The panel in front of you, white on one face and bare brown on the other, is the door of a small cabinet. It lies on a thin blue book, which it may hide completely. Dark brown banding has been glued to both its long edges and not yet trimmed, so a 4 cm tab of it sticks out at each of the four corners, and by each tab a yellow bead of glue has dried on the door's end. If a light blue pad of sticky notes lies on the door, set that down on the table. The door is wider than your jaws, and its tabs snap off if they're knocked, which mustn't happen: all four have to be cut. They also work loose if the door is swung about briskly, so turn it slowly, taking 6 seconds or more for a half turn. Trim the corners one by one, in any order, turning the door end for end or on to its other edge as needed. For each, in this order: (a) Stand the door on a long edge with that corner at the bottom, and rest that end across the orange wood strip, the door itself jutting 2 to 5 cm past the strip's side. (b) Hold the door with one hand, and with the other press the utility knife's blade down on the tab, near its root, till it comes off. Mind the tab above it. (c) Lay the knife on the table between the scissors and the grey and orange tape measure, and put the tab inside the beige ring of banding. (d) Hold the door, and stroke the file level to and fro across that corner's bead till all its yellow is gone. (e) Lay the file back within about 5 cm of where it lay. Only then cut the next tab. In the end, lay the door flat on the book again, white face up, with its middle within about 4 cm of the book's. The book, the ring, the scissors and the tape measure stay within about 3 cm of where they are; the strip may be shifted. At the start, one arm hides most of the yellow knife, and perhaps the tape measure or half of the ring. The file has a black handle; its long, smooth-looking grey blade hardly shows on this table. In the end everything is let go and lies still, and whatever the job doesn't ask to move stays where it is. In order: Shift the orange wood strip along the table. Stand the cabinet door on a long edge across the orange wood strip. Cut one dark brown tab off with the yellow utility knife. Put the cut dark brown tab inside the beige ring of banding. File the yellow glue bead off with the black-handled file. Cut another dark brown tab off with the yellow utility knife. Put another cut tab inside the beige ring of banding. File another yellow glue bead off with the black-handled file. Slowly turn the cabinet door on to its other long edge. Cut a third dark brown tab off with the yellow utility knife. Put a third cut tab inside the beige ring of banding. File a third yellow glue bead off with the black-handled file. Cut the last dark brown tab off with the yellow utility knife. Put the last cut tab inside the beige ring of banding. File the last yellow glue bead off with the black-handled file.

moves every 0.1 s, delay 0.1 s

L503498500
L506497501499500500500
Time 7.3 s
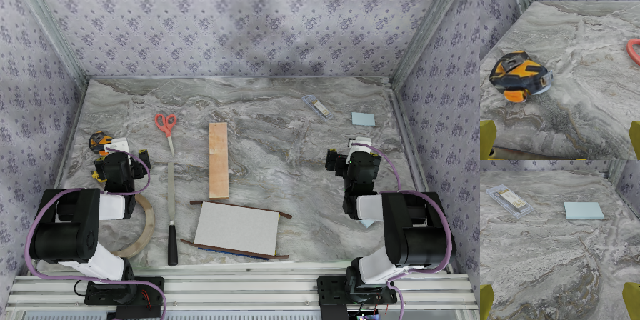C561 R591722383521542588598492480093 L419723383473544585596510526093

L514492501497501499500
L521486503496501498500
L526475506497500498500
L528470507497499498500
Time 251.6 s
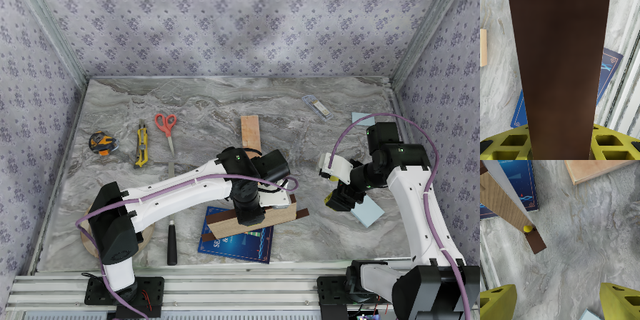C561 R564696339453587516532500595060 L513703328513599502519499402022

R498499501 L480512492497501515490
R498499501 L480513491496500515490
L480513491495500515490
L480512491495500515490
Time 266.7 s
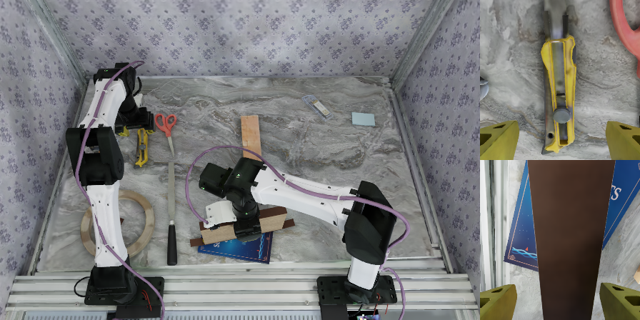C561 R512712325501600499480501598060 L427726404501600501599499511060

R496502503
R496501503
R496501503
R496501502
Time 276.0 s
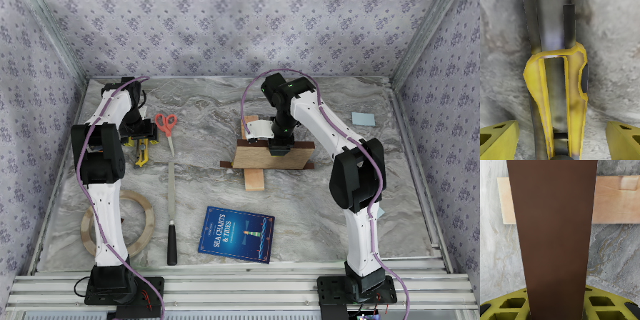C561 R534712380487599500496500600022 L427740404501600499599499511060

R501504501
R501504501
R500504501
R501504501
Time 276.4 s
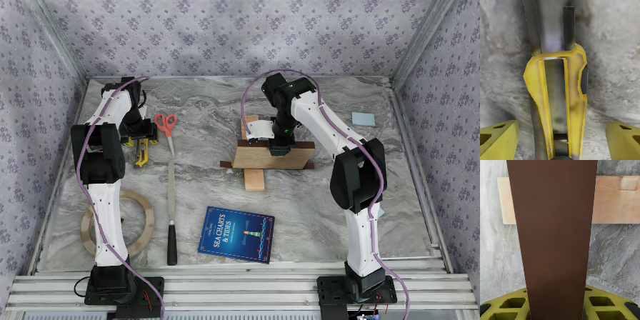C561 R534712380486599500496500600022 L427740404501600499599499511060

R501504500
R501504500
R501503500
R501503500
R501503500
R501503500 L500498500500500500460
R501503500 L500498500500500500460
R501503500 L500498500500500500460
R501503500 L501499500500500500465
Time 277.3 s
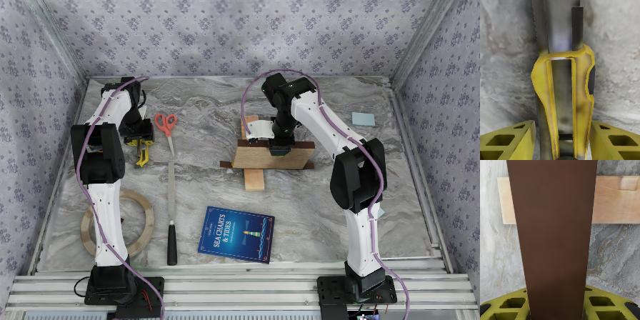C561 R534712380486599500496500600022 L427740404500600499599500511035

R501503500 L501499500500500500465
R501503500 L501499500500500500465
R501503500 L500493500
R501503500 L500488500
R501503500 L501475500501500500490
R501503500 L502464499501499499490
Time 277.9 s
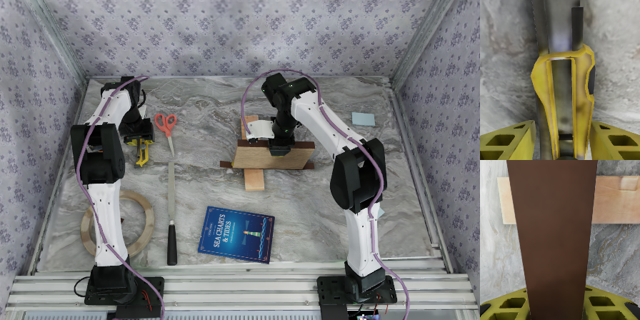C561 R534712380486599500496500600022 L427738404500600499599500511035

R501503500 L508458497502498495490
R501503500 L515452495504497492490
R501502500 L527454492505495485490
R501502500 L536452492507493480490
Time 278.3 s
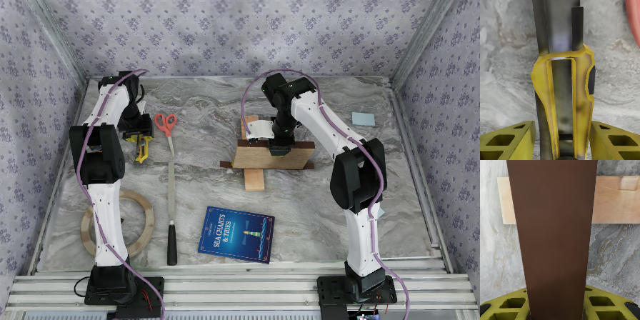C561 R534712380486599500496500600022 L428733404504600499599496511035

R501502500 L543451490508491476490
R500502500 L548456488507491473490
R500502500 L550459488508491471490
R500502500 L551460491509491470490
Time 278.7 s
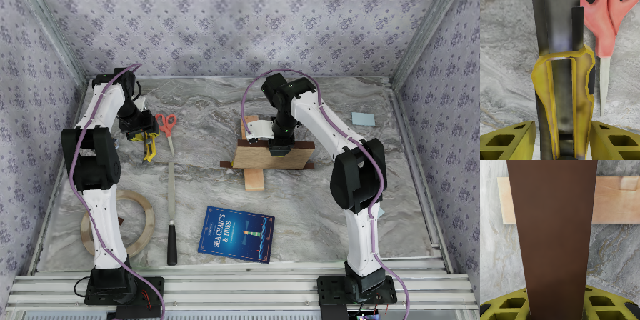C561 R534712380486599500496500600022 L438724399526597502595474519035

R500502500 L551459490509492470490
R500502500 L551457491509493469490
L552458488509494468490
R500502500 L552458485508495468490
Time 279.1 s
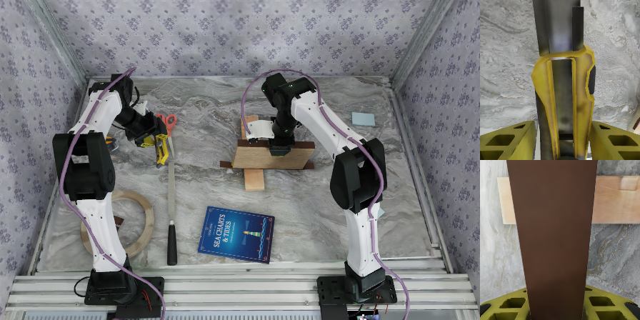C561 R534712380486599500496500600022 L448719393546589506585454525035

R500502500 L551459481508496467490
L550458480508497467490
R500502500 L547459477507499466490
L545459475507500466490
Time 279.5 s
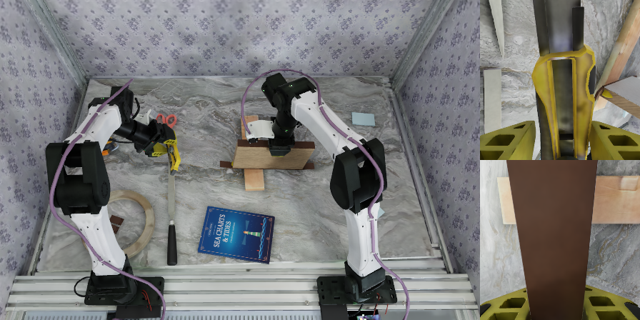C561 R534712380486599500496500600022 L459714383569572509567432531035

L542461471506501466490
L540462467506502466490
L531464479507503473490
L528466477506504473490
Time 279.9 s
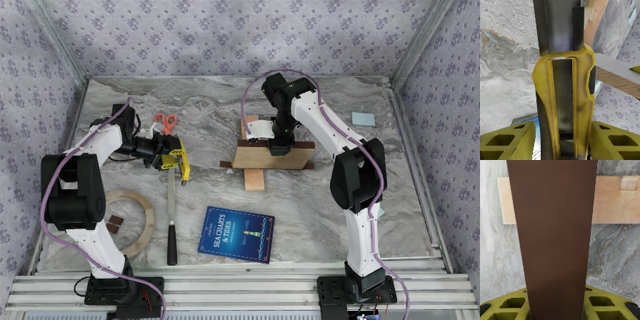C561 R534712380486599500496500600022 L467711374583555509550420533035

L527468473506505472490
L523473473505505476490
L525477474505506477490
L527479478506508478490
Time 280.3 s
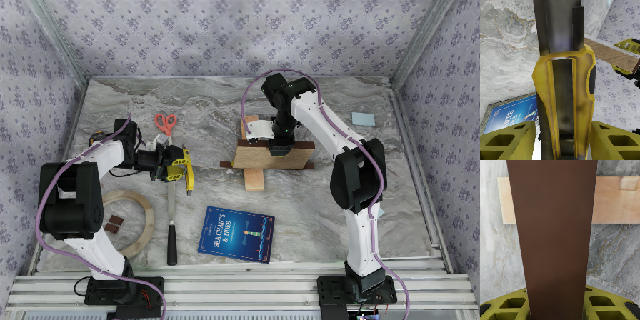C561 R534712380486599500496500600022 L471710366591540508535413534035

L533484480506511481490
L537485486506513484490
L538484494506514487490
L538489496503514489490
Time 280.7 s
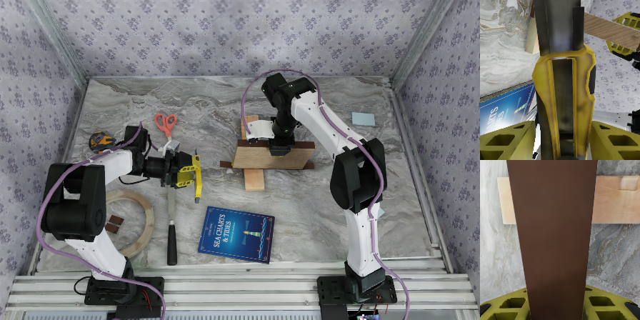C561 R534712380486599500496500600022 L481710361596529499528408529035

L527489498502510491490
L525486500503509491490
L523485501503509491490
L521487500503508491490
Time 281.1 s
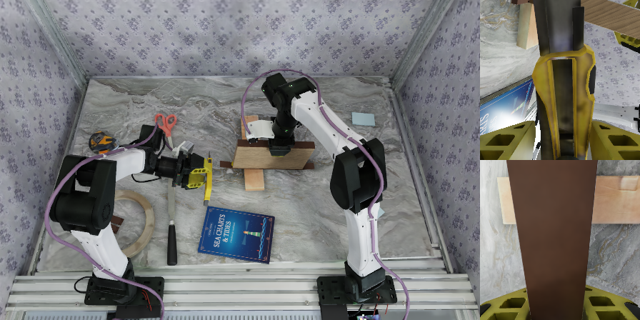C561 R534712380486599500496500600022 L487712360596528493529409528035

L519490499502508492490
L516491497502507492490
L516492498502506492490
L515492496502506492490
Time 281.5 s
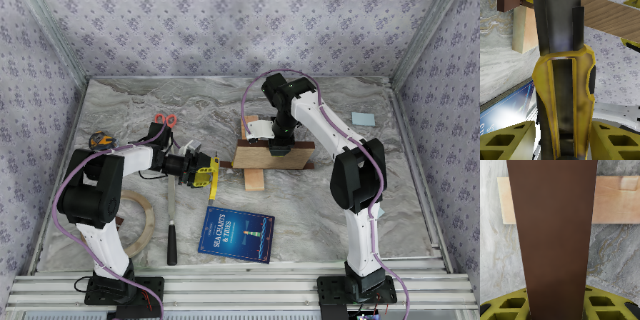C561 R534712380486599500496500600022 L490714361595528488530408527035

L514491497502506492490
L514493497501506492490
L512490497501506492490
L512488497502505492490
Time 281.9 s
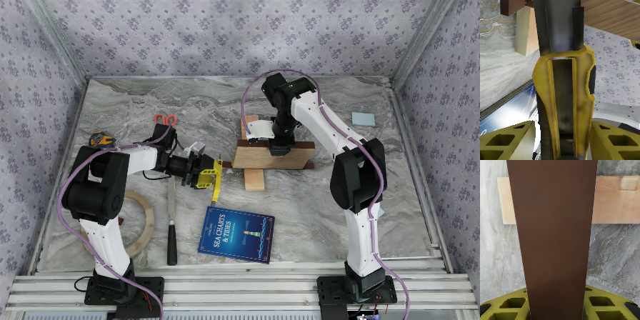C561 R534712380486599500496500600022 L492716361595528486531409527035

L511487498503505491490
L510486497503505491490
L509487496502505492490
L509486496502504492490
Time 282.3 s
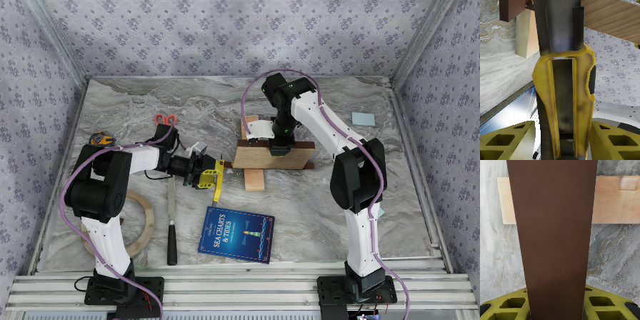C561 R534712380486599500496500600022 L493717361595528485531408526035

L509485496502504492490
L509485496502504492490
L508485495501504492490
L507487496501504493490
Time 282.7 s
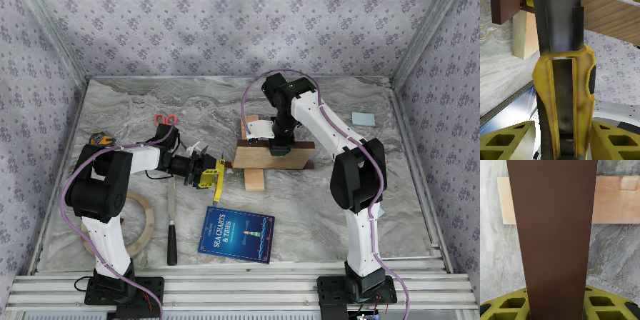C561 R534712380486599500496500600022 L494716361595526485529408524035

L504489497500503495490
L502493499500501497490
L501495500
L500497501
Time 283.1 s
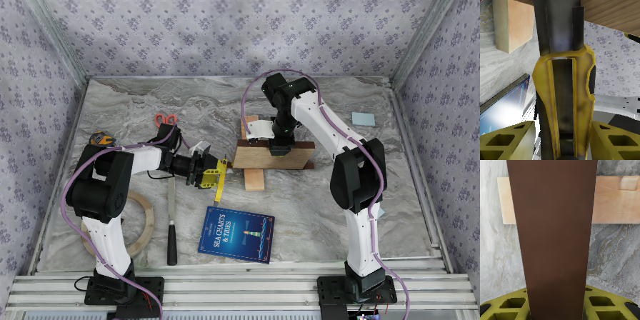C561 R534712380486599500496500600022 L495714360596521482525406524035

hold
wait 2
L500500500
L501502500
L503505500501501500490
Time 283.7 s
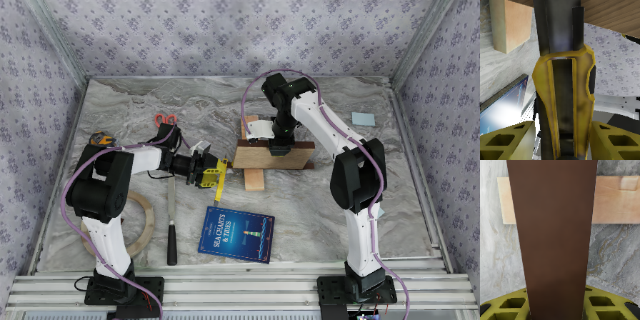C561 R534712380486599500496500600022 L495714360596521482525406524035

L505509499
L505513499500502500490
L505518499
L503522500
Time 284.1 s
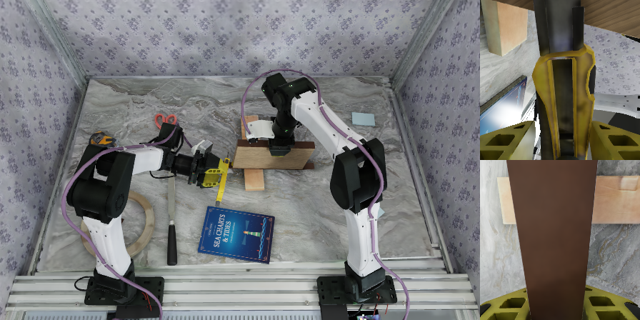C561 R534712380486599500496500600022 L497714360596520481524406522035

L503522500
L501520499497500501490
L500520498497500502490
L499520496495500503490
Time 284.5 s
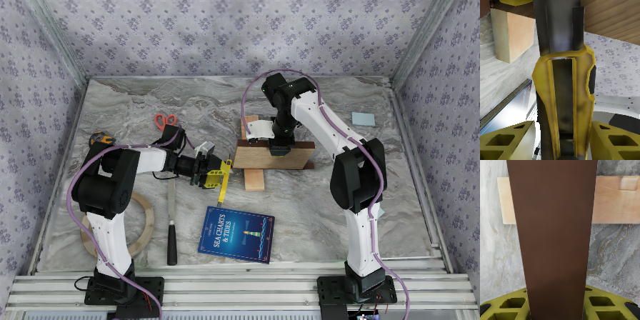C561 R534712380486599500496500600022 L498717361596520481524405521035

L498520495495499503490
L498519495494499504490
L497520495494499505490
L497522494493499505490
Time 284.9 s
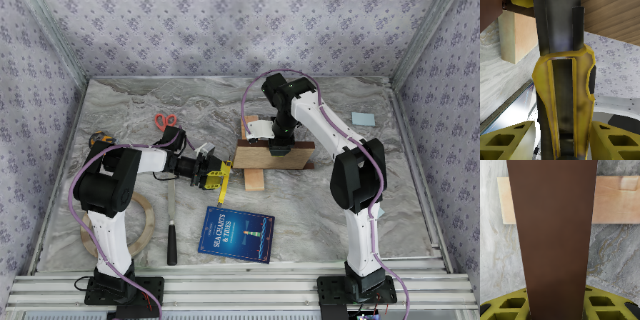C561 R534712380486599500496500600022 L498718361596520481525406523035

L496523493492498506490
L496523493492498507490
L496523493491498507490
L496524493492498507490
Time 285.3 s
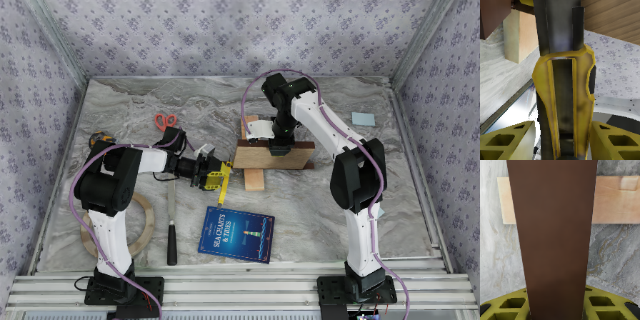C561 R534712380486599500496500600022 L498719361596520480525406524035

L496524493492498508490
L496523493492498507490
L496523493492498507490
L496522493493498507490
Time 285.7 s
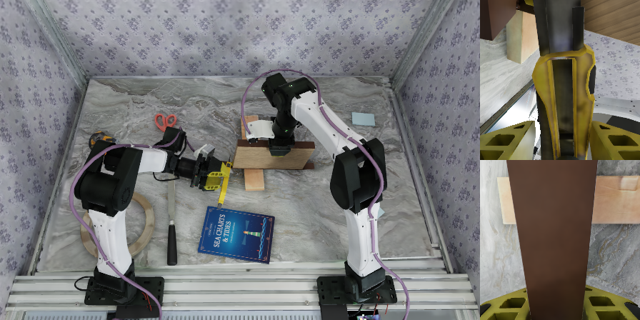C561 R534712380486599500496500600022 L498720361596521481525407525035

L496522493493498507490
L496522493493498507490
L497519494494499506490
L498513496495499504490
L499505498
